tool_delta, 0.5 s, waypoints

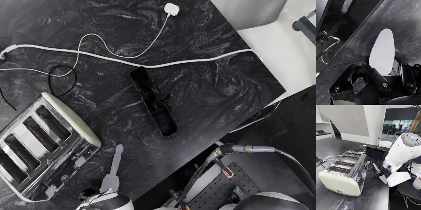R -164 1003 -72, 7 97 25, -98 2 21, 57. Camera 1029, 0 97 22, 100 0 0

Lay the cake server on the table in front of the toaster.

R511508511498504500460
